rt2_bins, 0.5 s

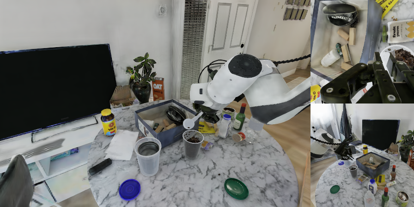R 541 64 235, 50 -37 -78, -84 1 -54, 15. Camera 264 587 589, 65 -61 -46, -69 -72 -3

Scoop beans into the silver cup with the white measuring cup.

0 145 145 124 187 160 147 254
